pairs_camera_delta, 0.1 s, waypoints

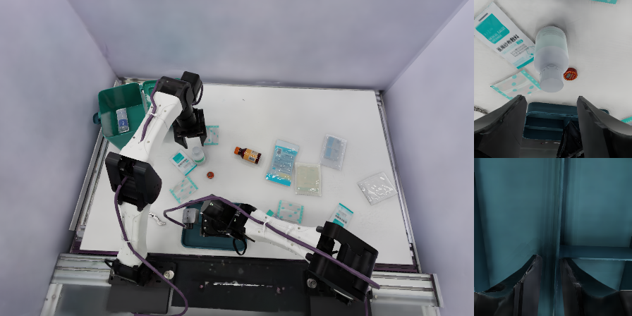R -63 232 817, -49 34 81, 4 -92 40, 17. L -150 -52 832, 1 36 93, 99 -16 5, 52. Camera 866, 0 -39 -92

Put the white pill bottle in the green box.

R: position x=+0 y=-1 z=-1 rotation rx=+0.2 ry=+0.4 rz=+0.1 grip=+1 | L: position x=-1 y=+0 z=-3 rotation rx=+0.0 ry=-0.2 rz=+0.0 grip=+1
